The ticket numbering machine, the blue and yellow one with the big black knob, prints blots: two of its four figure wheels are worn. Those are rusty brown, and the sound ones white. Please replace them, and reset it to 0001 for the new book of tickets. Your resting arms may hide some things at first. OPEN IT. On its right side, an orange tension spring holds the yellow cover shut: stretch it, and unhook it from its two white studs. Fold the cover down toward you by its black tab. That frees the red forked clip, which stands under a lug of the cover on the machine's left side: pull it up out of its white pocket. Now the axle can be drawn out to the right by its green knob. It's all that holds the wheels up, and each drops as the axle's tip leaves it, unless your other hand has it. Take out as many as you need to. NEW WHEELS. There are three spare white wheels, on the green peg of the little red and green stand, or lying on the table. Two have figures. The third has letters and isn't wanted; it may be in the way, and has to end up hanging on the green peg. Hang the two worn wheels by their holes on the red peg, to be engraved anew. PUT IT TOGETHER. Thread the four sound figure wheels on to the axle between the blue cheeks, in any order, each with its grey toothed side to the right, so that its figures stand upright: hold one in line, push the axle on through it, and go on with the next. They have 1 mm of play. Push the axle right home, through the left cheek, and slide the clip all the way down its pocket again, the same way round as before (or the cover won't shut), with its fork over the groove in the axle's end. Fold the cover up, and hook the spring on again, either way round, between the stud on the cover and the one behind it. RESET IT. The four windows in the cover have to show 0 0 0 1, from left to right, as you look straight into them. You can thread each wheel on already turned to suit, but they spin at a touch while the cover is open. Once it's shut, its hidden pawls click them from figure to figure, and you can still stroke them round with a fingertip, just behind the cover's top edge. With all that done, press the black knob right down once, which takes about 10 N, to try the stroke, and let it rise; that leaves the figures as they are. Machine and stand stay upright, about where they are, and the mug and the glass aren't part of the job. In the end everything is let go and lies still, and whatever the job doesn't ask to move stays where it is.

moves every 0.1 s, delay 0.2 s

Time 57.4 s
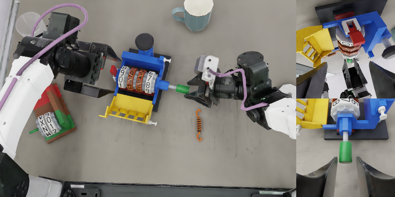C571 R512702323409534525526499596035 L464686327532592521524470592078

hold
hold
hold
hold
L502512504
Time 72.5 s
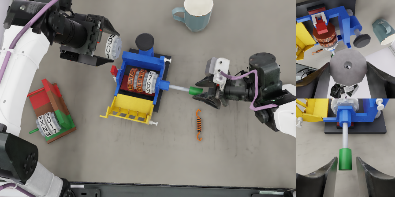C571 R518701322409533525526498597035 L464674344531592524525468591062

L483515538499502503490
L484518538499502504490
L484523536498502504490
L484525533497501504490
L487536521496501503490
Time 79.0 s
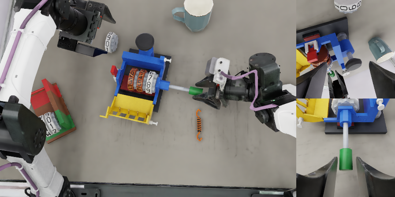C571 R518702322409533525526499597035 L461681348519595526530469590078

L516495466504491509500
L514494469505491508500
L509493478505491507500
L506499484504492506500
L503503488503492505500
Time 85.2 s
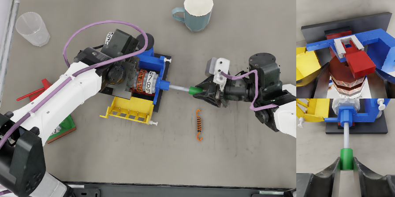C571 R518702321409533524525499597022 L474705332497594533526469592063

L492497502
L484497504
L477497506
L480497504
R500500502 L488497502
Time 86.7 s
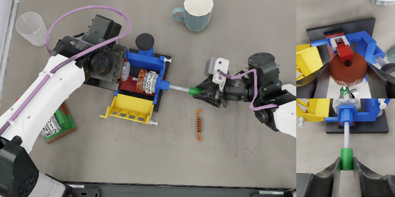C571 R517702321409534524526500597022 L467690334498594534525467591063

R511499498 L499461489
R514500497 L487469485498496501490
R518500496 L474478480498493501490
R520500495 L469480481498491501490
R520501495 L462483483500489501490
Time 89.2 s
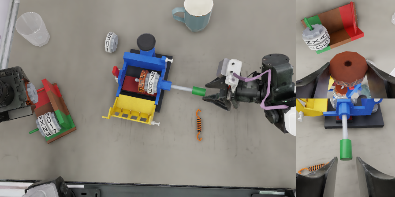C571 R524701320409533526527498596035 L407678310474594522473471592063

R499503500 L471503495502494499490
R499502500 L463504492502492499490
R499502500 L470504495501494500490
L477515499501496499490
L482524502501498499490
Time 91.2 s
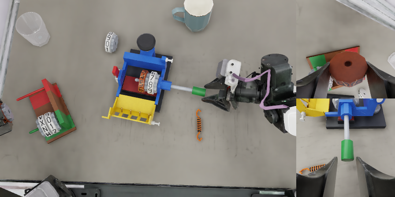C571 R524701320409533525526499597035 L386694304468593517459470586063

L500505506
L500504505
L500502503
hold
hold
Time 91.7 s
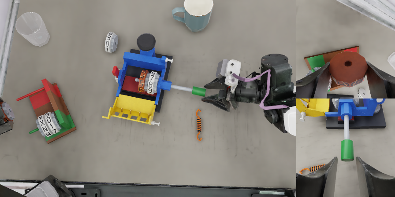C571 R524701320409533525526499597035 L386696305470594518459471586063

hold
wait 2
L495511509
L491521517500501501490
L491521517
L490520519
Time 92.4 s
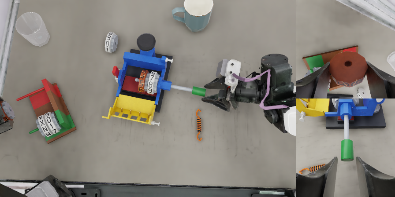C571 R524701320409533525526499597035 L385698307470594518459471586063

L490513521502502503490
L490513522503502504490
L492513520502503503490
L495507514502502503490
L497502510501502503490
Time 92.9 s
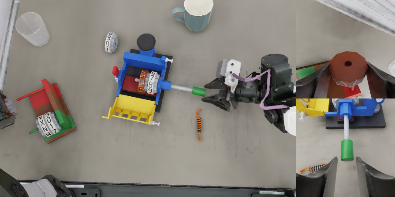C571 R524701320409533525526499597035 L382706312471594517459471587063

L499499506
L501499504
L501499503
L501499503
L504499503
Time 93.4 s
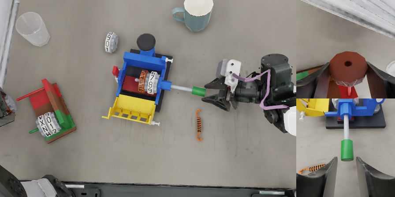C571 R524701320409533525526499597035 L381707314470593519460469586063

L506498502
L507498502
L508499502
L506499501
L507499501
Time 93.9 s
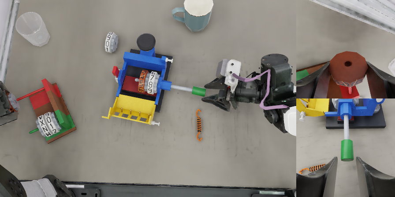C571 R524701320409533525526499597035 L384707315470593520463470588063

L507499501
L508499502
L508499501
L508499501501499498490
L508499501501499497490
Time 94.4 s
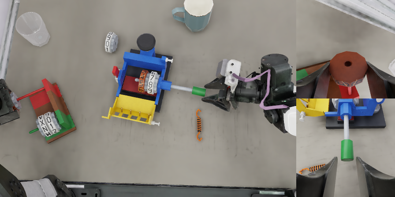C571 R524701320409533525526499597035 L384707316467593518463470588063

L508499500501499497490
L508499500501499497490
L507499500501500497490
L506500499
L505500499
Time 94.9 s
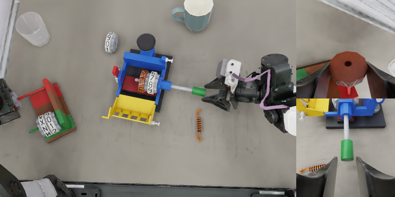C571 R524701320409533525526499597035 L385707316467593518462469587063

L504500498
L503500498
L500500497
L497500497
L497500497
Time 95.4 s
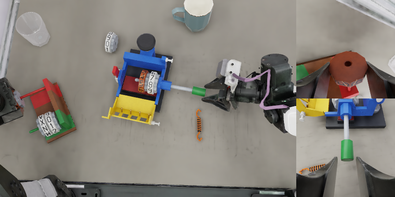C571 R524701320409533525526499597035 L387707317470593520462469587063

L497500497
L497500497
L497500497
L497500497
L497500497
L498500498
L504501501
L510501504
L514502506
L519503509
L521504510
L521504510
L520504510
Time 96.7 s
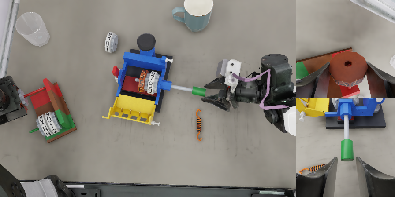C571 R524701320409533525526499597035 L391707319468593519463469588063

L521505511
L521505511
L521506512
L516506509
L511505507
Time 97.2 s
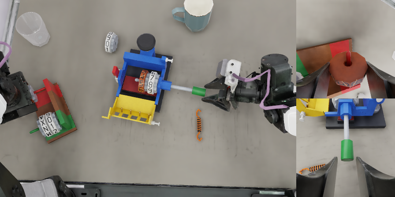C571 R524701320409533525526499597035 L398707322467592519463469588063

L505504505
L504504504
L504504504500499498517
L504504504500500498516
L504504504500500498514
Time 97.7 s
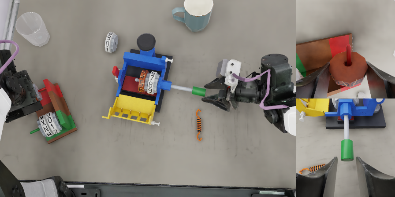C571 R524701320409533525526499597035 L400707322467593519462469587064

L502502506
L501500506
L500498506
L502483502
L503470498
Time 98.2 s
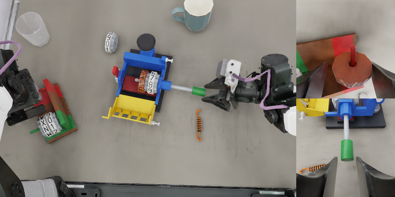C571 R524701320409533525526499597035 L401709322469594517461472588078

L504454496
L504441494
L507432494
L511430492
L524447491497504500500
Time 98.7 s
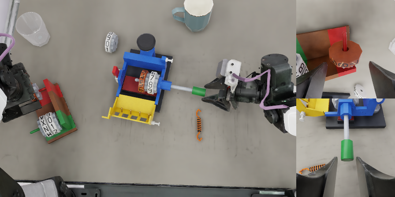C571 R524701320409533525526499597035 L402695323469593521462468586078

L536465489496507499500
L540482486495509499500
L540489488496509499500
L539488493500509500500
L540489497502510500500
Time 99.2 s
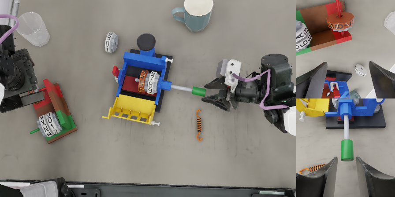C571 R524701320409533525526499597035 L415682323473594521471471591078

L541489499503511500500
L540490500503511500500
L540490501503510499500
L541490502503511499500
L541491503502511499500
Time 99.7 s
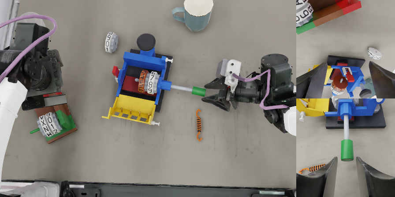C571 R524701320409533525526499597035 L433681322479595525487472595078

L541494504501511499500
L542497504500511499500
L542497504501511499500
L543496504501511498500
L543494505502511498500
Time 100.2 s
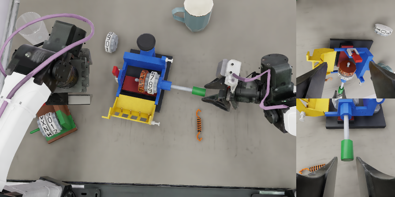C571 R524701320409533525526499597035 L451681322486595529504471596078

L543494507502511498500
L539495507502510498500
L531495507502508498500
L524498506502506498500
L519500506502504498500
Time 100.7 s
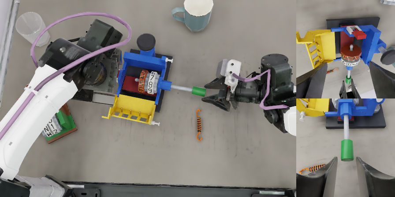C571 R524701320409533525526499597035 L468681322491595530518472594078

L518502506503504498500
L516502507503503498500
L514501507503503498500
L511502506502502498500
L510502505502502498500
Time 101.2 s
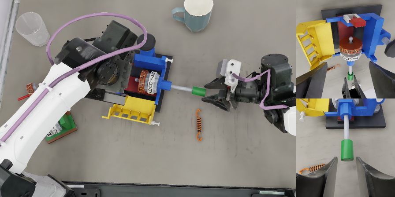C571 R524701320409533525526499597035 L474683323494595531523471593078

L510502505502502498500
L511503504502502499500
L508503503
L505503503
L502501503
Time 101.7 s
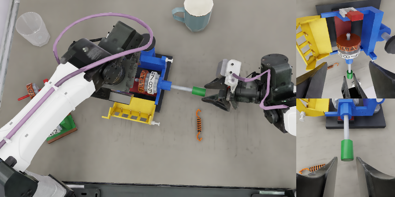C571 R524701320409533525526499597035 L477684323496595532525470592078

L500500503
L500500503
L500500502
L500500502
hold
hold
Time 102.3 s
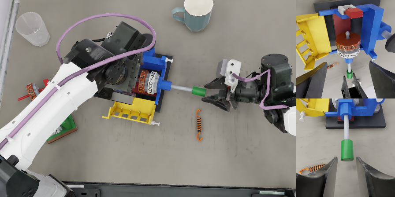C571 R524701320409533525526499597035 L478684324497594533525469592078

hold
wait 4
L501512503
L504523507499499500500
L506534510
L506537511
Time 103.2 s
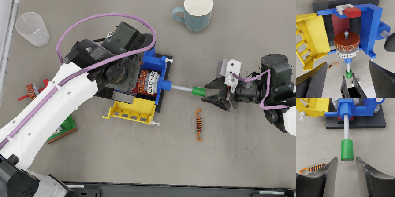C571 R524701320409533525526499597035 L478686324497594533525469592078

L505528511
L504521511
L503515511503499498500
L502515509
L500515507
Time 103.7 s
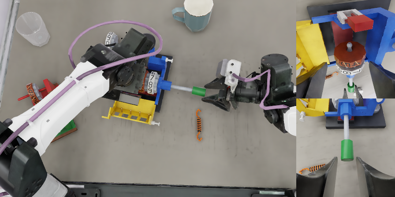C571 R524701320409533525526499597035 L480697327496595532525470592078

L499512506
L499510505
L499509505
L498510504
L497511504
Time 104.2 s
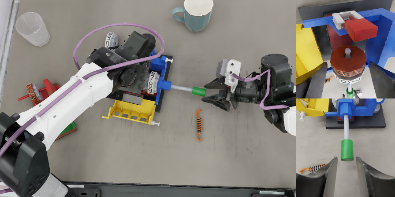C571 R524701320409533525526499597035 L482702329497594533525469592078

L497510503
L497507502
L496504502
L495503501
L495502500
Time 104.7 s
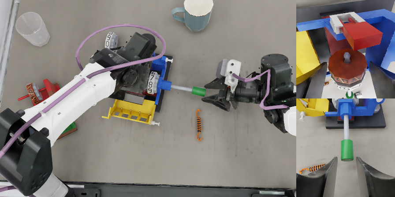C571 R524701320409533525526499597035 L482704330497594533525469592078

L495502500
L496502500
L497501500
hold
hold
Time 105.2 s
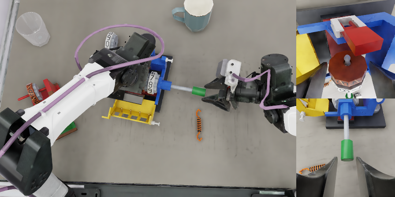C571 R524701320409533525526499597035 L481705330497594533524469592078

hold
hold
hold
hold
hold
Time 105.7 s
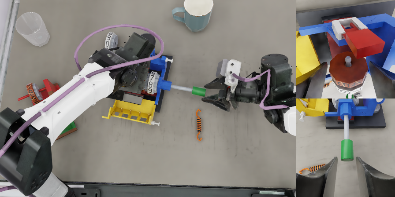C571 R524701320409533525526499597035 L481705330496595532524469592078

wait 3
R494502502
R488503503
R483504505500500499500
R481504507
R487500510
R492496511
R495493510
R497493509
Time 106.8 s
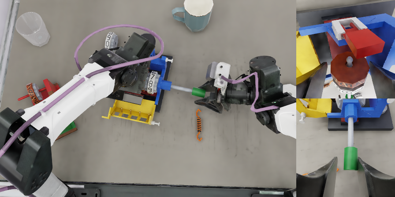C571 R519704319409535523524500597035 L481705330496595532524469592078

R497494509502501501495 L501499500500500500491
R497494509502501501495 L500499500500500500491
R498495508502501501493 L500499500500500500482
R499497504501500500493 L500499500500500500482
R499499501501500500493 L501499500500500500482
